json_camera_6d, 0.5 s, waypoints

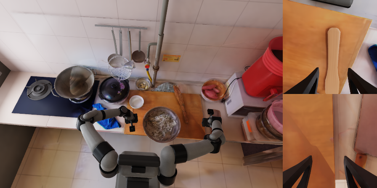R 541 247 1313, 0 23 97, 99 12 -3, 52. L -82 231 1300, -2 49 87, -99 10 -8, 45. Camera 1343, 2 -49 -87
{"right": {"position": [0.541, 0.247, 1.313], "rotation": [0.125, -0.965, 0.231, 0.992, 0.121, -0.031], "gripper": 0.052}, "left": {"position": [-0.082, 0.231, 1.300], "rotation": [0.127, 0.868, -0.479, -0.992, 0.101, -0.081], "gripper": 0.045}}

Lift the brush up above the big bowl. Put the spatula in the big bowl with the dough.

{"right": {"position": [0.463, 0.203, 1.329], "rotation": [0.027, -0.988, 0.153, 0.999, 0.030, 0.019], "gripper": 0.053}, "left": {"position": [-0.083, 0.234, 1.301], "rotation": [0.127, 0.867, -0.481, -0.992, 0.099, -0.084], "gripper": 0.046}}
